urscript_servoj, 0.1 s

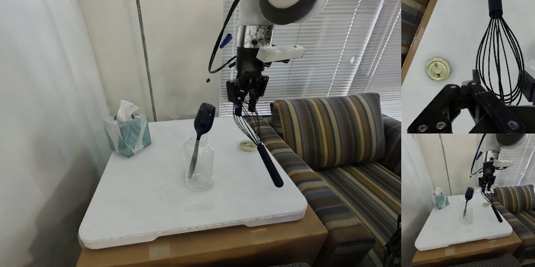R joints -23 29 28 -110 -16 135 18, 623 39 208, -2 3 -100, 11 99 3, 52. Camera 315 476 434, 66 -57 -50, -66 -75 -2
servoj([-0.3971, 0.5089, 0.4806, -1.9191, -0.2721, 2.3558, 0.3193])
rq_move(105)

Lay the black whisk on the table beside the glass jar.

servoj([-0.3538, 0.5505, 0.4404, -1.8938, -0.3023, 2.3503, 0.4034])
rq_move(219)
